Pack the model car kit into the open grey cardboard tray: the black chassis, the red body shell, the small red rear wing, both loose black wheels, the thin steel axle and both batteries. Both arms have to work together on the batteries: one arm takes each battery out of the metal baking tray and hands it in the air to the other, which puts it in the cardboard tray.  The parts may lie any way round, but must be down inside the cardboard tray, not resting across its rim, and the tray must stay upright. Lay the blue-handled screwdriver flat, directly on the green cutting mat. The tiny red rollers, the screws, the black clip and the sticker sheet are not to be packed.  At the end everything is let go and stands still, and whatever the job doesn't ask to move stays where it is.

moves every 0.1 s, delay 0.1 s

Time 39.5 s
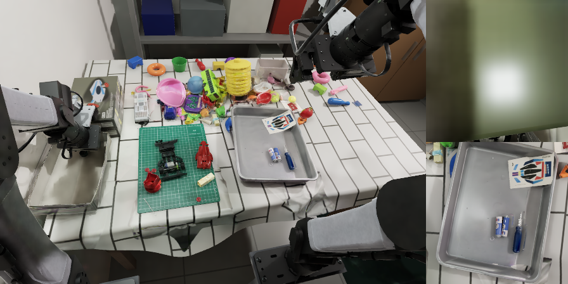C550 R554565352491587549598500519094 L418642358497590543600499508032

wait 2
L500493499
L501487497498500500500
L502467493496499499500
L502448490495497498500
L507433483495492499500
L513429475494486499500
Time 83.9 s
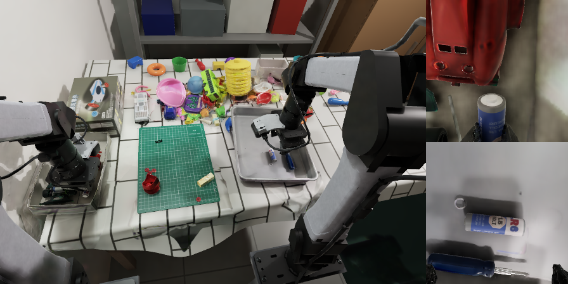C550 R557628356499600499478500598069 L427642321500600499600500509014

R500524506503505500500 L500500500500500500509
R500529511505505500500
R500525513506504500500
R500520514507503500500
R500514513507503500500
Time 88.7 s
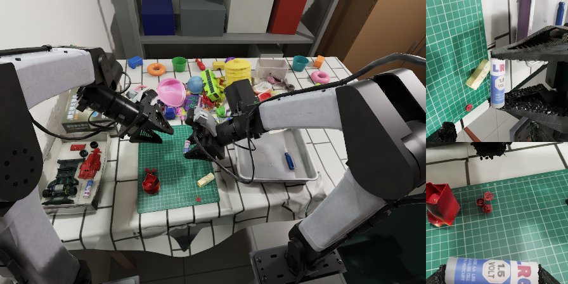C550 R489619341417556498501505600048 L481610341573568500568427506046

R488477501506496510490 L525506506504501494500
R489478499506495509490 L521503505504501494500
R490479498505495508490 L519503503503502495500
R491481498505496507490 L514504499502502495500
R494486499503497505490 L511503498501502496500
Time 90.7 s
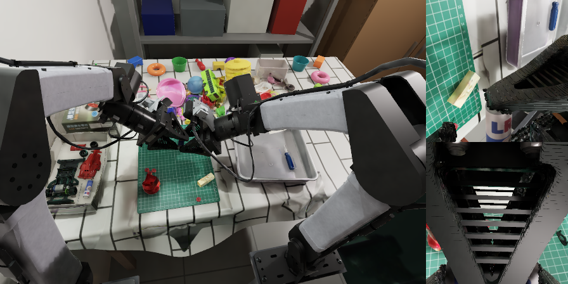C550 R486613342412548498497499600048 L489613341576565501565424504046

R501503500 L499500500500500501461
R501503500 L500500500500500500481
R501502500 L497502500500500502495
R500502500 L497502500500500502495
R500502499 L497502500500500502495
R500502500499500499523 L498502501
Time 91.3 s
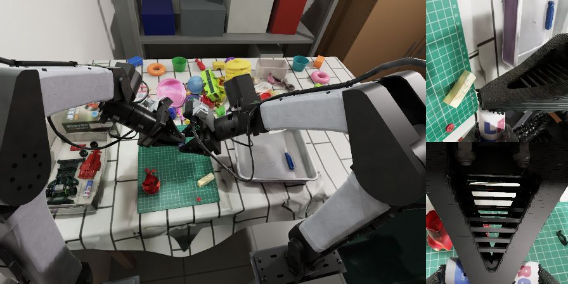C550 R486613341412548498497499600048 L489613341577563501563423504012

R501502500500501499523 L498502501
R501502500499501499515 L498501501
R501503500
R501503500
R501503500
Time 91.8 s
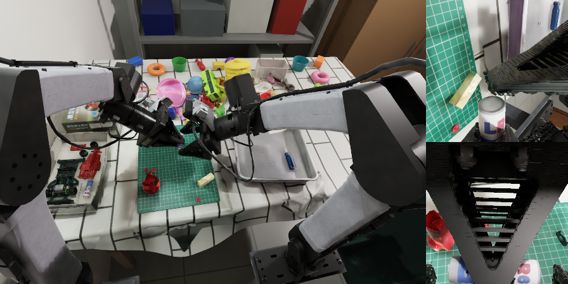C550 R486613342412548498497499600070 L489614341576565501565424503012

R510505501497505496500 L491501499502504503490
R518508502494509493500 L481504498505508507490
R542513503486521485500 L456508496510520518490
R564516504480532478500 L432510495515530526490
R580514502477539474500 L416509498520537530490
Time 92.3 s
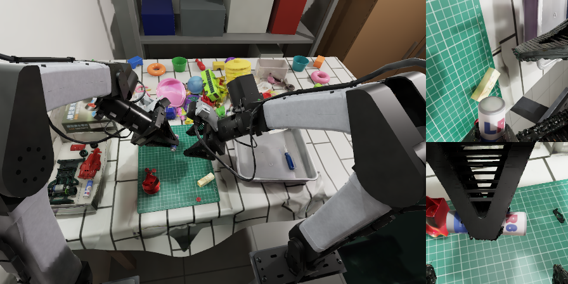C550 R492615344417556504508505600070 L482616342569572499572431490012

R586517497474541473500 L411509495521542532490
R588519493472541472500 L411508496521545533490
R589518492472542472500 L412507499522546533490
R587511494474541473468 L412506504523545534490
R586505496476541473468 L411506510525544534490
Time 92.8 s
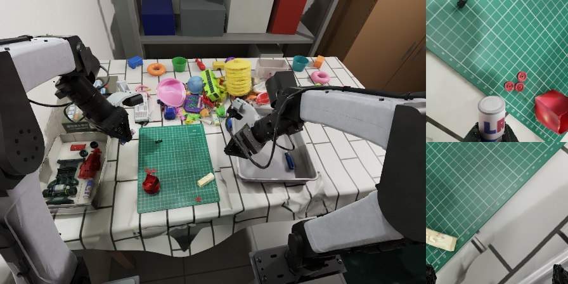C550 R526620347450584520564521574055 L445620346533594501572475435012

R586503497477541473483 L411502514527543534490
R585505496476542473500 L412499515528543534490
R582510495475541474500 L414496514529542534490
R579510493475539475500 L416492517530542534490
R566512495480532480500 L433502518526533528490
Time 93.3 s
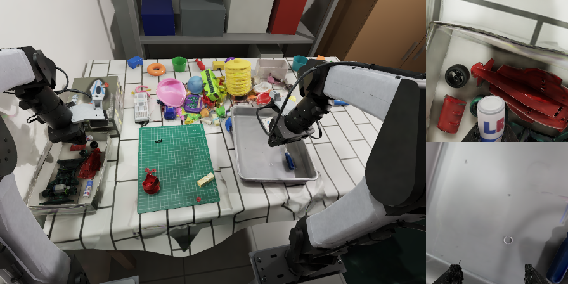C550 R556621353487598514595509529038 L412627348505598519533517407012

R554513496484526484500 L449513519522524523490
R530516494489515491500 L471519515515514515490
R512517495493507496500 L484519512511506509490
R503511495496503498500 L490515511508502506490
R503508495498502498500 L491516508505500504490
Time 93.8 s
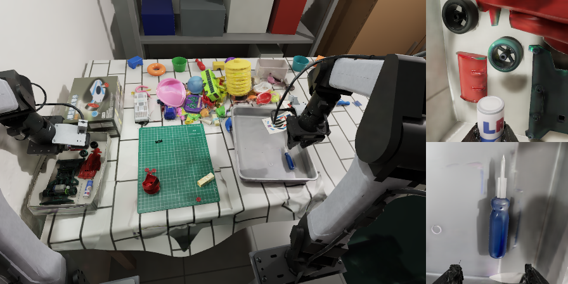C550 R567625354498600504599502510038 L401636349497594533510533406012

R503507495498502498500 L493516505503499502490
R503507495498502498500 L494515503502498502490
R503507494497502498500 L497511500501498500490
R503507494497502498500 L500509499
R502506494497502498500 L500506500
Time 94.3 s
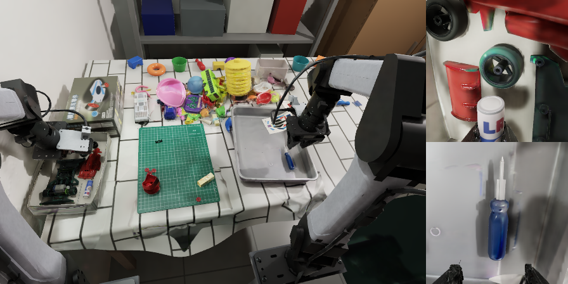C550 R567626354498600504600501510038 L401640350496594534509534406012

R502505495 L499505500
R501503498 L499502501
L498502501
L499502501
L499502501
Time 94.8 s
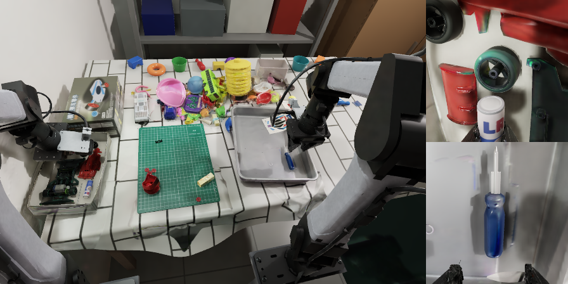C550 R568627353500600502600500508038 L401641350496594534509534406012

L499502500
L499502500
hold
hold
hold
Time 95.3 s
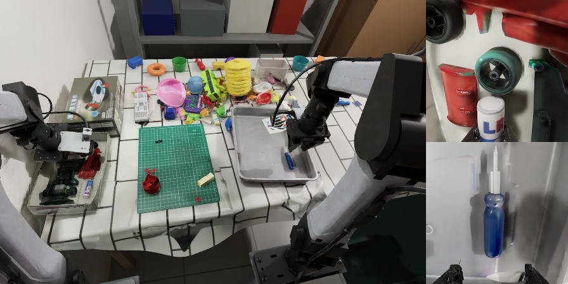C550 R568627353500600502600500507038 L401642350496594535510535407012

hold
hold
R501508502501500501500 L500500499499499499514
R502517503502500501500 L500500499499500499511
R501526505503500500500 L500500499500500499509
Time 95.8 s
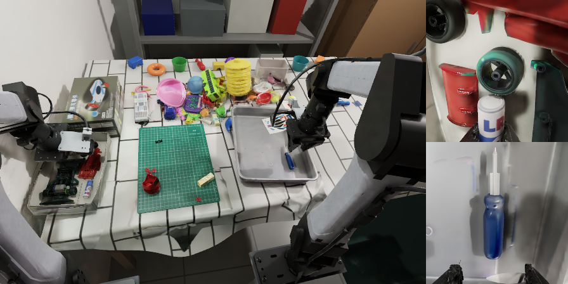C550 R568629353500600502600500507038 L401642350496594535511535407023

R500531507503500500500
R501526508504500500500
R501522508504500500500
R500515506503500501500
R500513505
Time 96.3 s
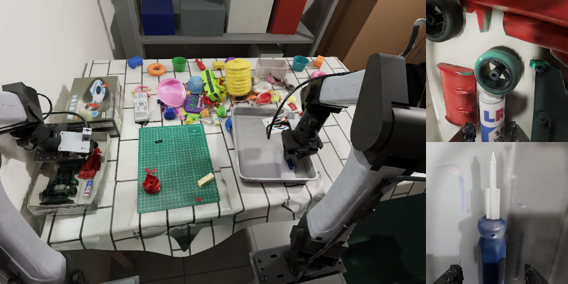C550 R568639353500600502600499507038 L401642350496594534511535407023

R499509501501500501500
R498507498499500501500
R498504498
R498503499
R499502499
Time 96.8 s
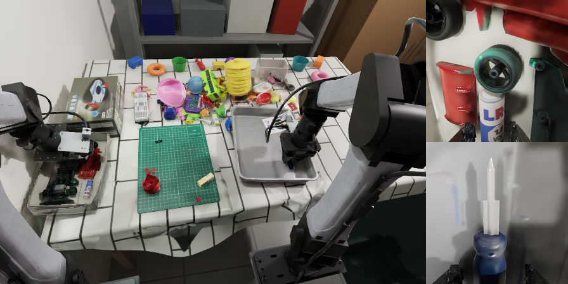C550 R568642353500600502600499507038 L401642350496594535512535407023

hold
hold
R498501499
R498501499
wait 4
R500500500500500501471
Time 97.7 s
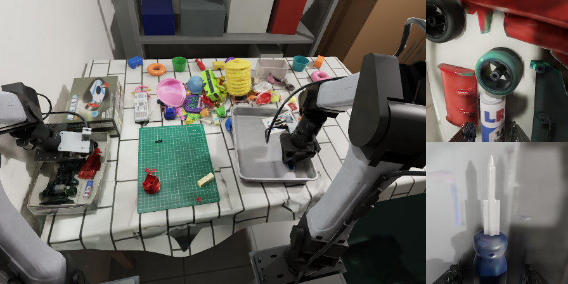C550 R568642353500600502600499507038 L401642350497594535512535407023

R500500500500500501471
R499500500500500501486
R499500500500500501493
R500500500500500500493
R500500500501500500493
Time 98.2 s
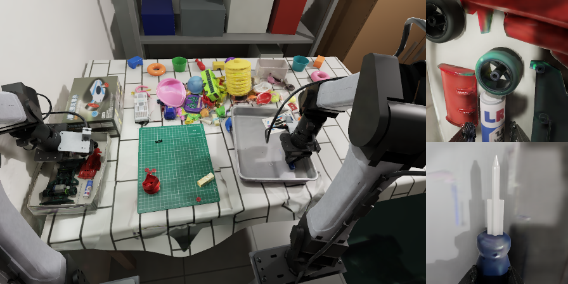C550 R568642353500600502600500507016 L401642350497594535512535407023

R499492498499500501490 L500492499499500500500
R499485496 L501485497498500500500
R497465492497501501490 L504463494497496497500
R495444488495502501490 L506440492497492495500
R481433493498505500490 L509426492501482492500
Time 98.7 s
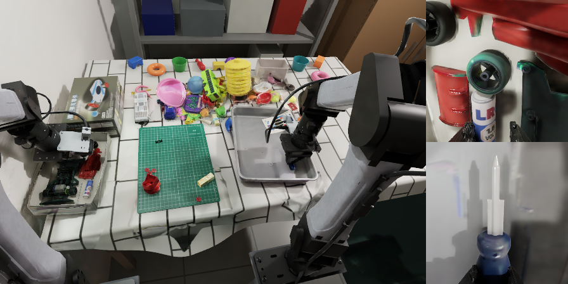C550 R568639351499600497600501507016 L402637348499595530513530406023

R466431499502506499490 L513424488504472488500
R441450495502505499490 L521441477503461483500
R425467492500504500490 L525457470502454478500
R418479490500505500490 L526465467501449476540
R418482494501507500490 L528470464501447475540
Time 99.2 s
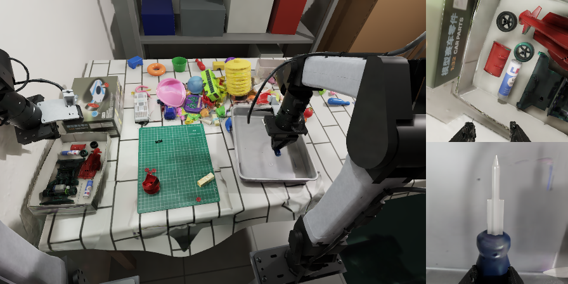C550 R545625351500600499600500508016 L407613343498592538555533423042

R418484497502508500490 L529472463501446474528
R418488497501509500490 L529472464501445474508
R418493496500508499490 L526472466502445475500
R418493496500507499490 L526473467502446476500
R422499500501505500490 L523478471501452479500
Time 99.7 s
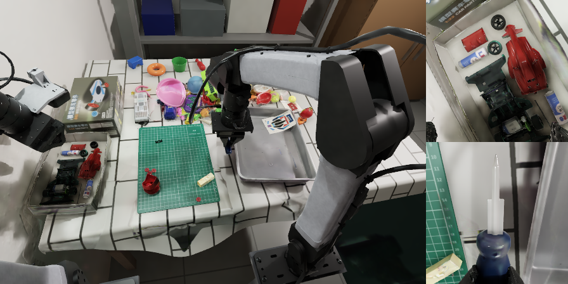C550 R509623351500600501600500508016 L416600331497591541596514476070

R427504502502504501490 L519481474501457482500
R449517503502503502490 L512487482501470488500
R466527505503502502490 L506490489501481494500
R483527506503502502490 L502494493501489498500
R491527506503501502490 L500496496500493500500
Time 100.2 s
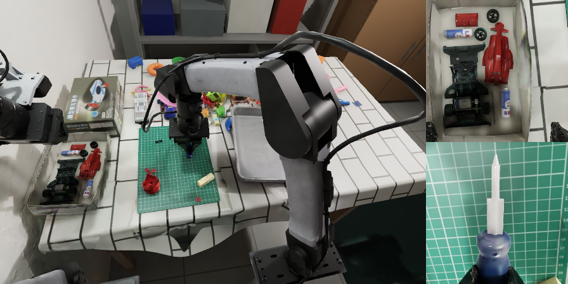C550 R488631351499600502600501508016 L422595325498591542600498510070

R496523503 L500497497500496502500
R497519503 L499497498500497502500
R496513503502500501490 L499496498501498503500
R496511503 L499496498501498503500
R498508502500500500490 L499496499501498503500
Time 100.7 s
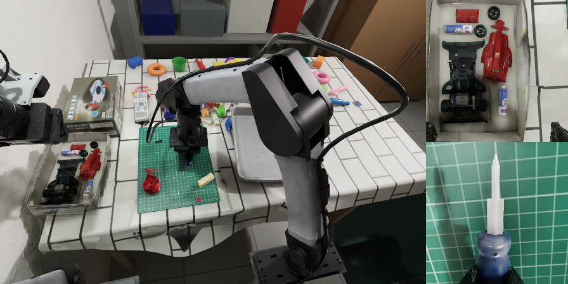C550 R489639351498600503600501507016 L422594325497591542599498512070

R502507500 L499498499
R501504499
R501502499
hold
hold
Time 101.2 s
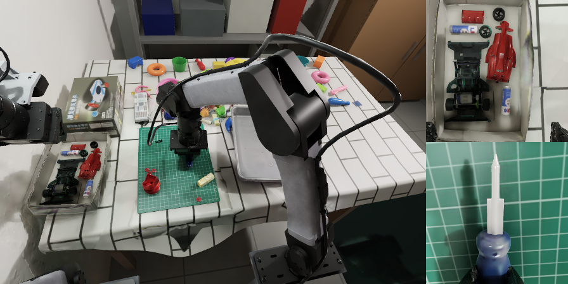C550 R489641350499600502600501507016 L422593324494590542599500514070

hold
hold
hold
hold
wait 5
R499499500500500499514
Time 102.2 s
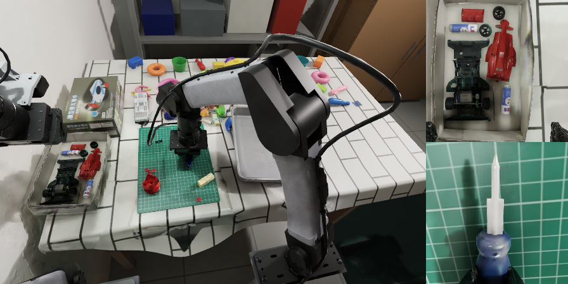C550 R489641350498600502600501507016 L422594324494591542599500514070

R499499500500500499511
R500499500500500499509
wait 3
R501493500
R503487499499500498500
R505469496497500497540
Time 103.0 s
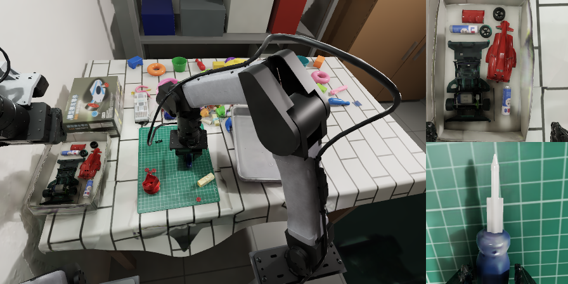C550 R489640350499600502600501507027 L422594324494590542599500514070

R508454493496500496540
R507446493498500497524
R507444493
R505451496501500500500
R502458500503500502500
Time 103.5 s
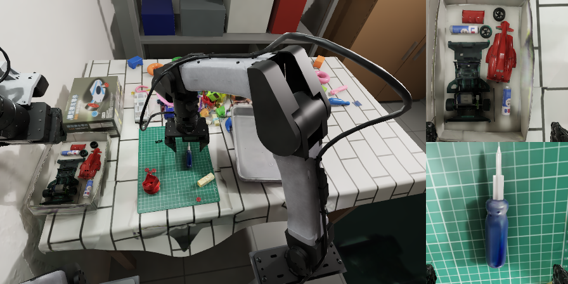C550 R488627351501600499600499507070 L422594325494590542599500514070

R503470499503500502500
R503478498
R503481498
R502481499503500502500
R502481499503500502500
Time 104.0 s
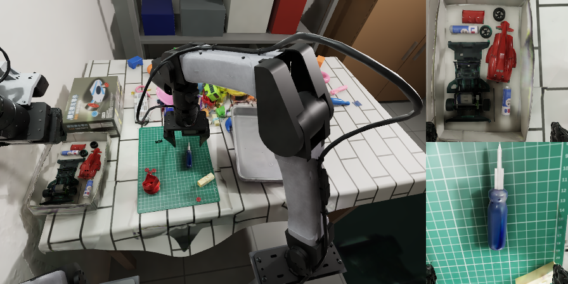C550 R488624351501600499600499507070 L422594325494590542599500514070

R501481500503500502500
R501483500503500502500
R501489501
R501496500
hold
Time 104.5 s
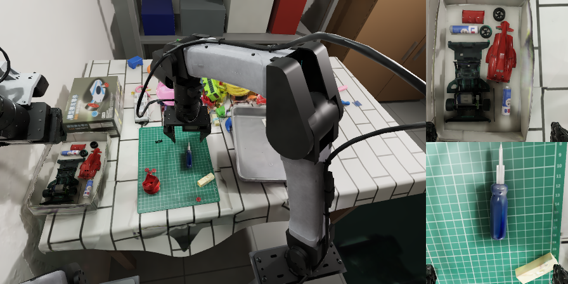C550 R488619350498600502600502507070 L422594325494590542599500514070

R501503500
R501502501
R501502501
R500502500
R500502500
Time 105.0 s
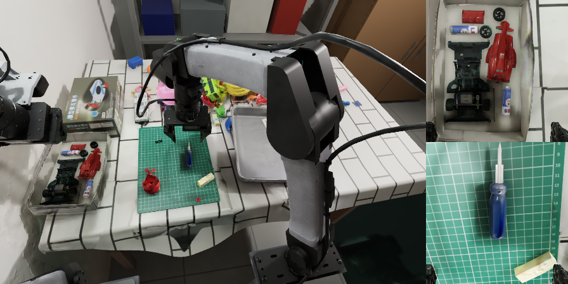C550 R488619350499600502600501507070 L422594325494590542599500514070

R500502500
R500502501
R500502500
R500502500
R500502500
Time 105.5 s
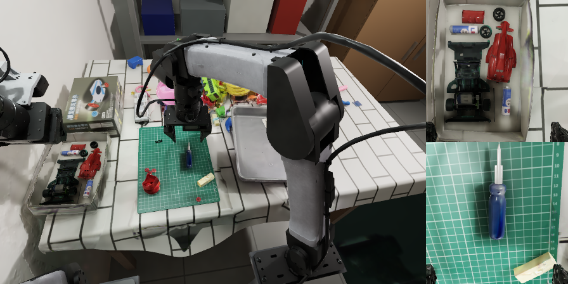C550 R488619350499600502600501507070 L422594325494590542599500514070

R500502500
R500502500
R500502500
R500502500
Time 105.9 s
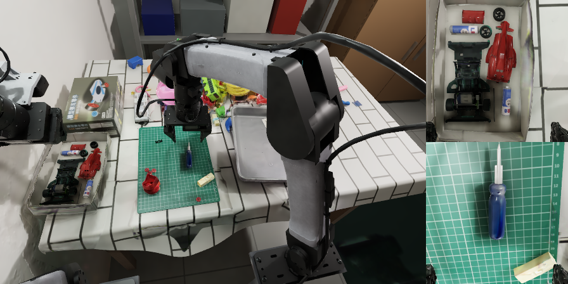C550 R488619350499600502600501507070 L422594325494590542599500514070

R500502500
R500502500
R500502500
done
